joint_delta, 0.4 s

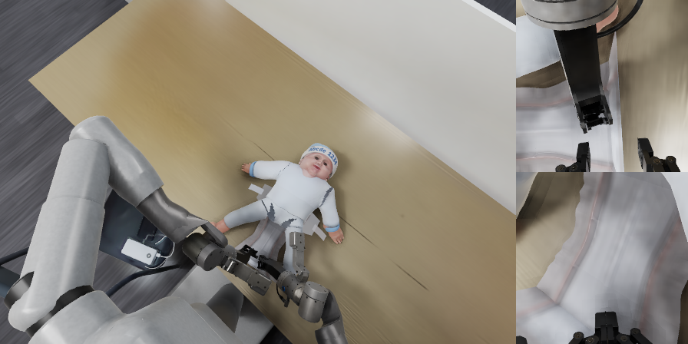R joints 24 38 -71 -99 86 42 -14, 235 24 15, -4 62 -78, 47 -68 -56, 0. L joints -66 48 117 -131 -62 43 22, 201 42 82, 15 -41 -90, -98 -17 -9, 42. Camera 246 53 937, 21 18 -96, 67 -74 0

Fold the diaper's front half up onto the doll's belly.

R500501498502502505496500 L511492510517514486498501
